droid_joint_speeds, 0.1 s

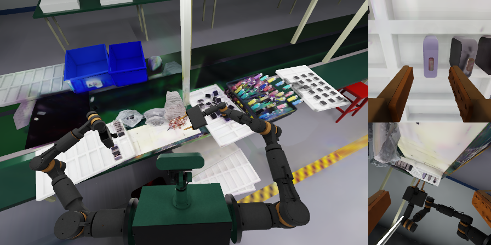R joints 31 86 118 40 36 69 37, 572 -23 131, -14 88 -45, -85 -34 -40, 69. L joints -35 46 -9 -94 -95 103 12, 467 441 87, 1 0 -100, -89 -46 -1, 29. Camera -97 -4 1001, 62 -2 -79, -4 -100 0

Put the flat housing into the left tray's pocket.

[0.00, 0.00, 0.00, 0.00, 0.00, 0.00, 0.00, 0.06, -0.09, 0.05, -0.02, 0.08, -0.06, 0.08, 0.00, 0.60]
